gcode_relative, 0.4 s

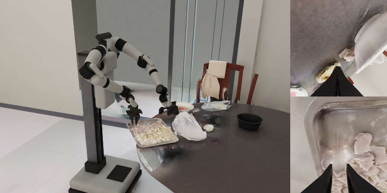R 300 -187 42, 0 -1 -100, 82 58 0, 20. L 544 74 45, 42 61 -67, -15 78 61, 0. Camera 906 -1659 820, -32 88 -34, 94 34 0

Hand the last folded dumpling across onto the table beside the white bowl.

T1 G91 G1 X3.9 Y12.7 Z-2.1 A0.0 B0.2 C-0.2 S22.2
T2 G91 G1 X0.1 Y0.2 Z-0.2 A0.0 B0.0 C-0.2 S0.5
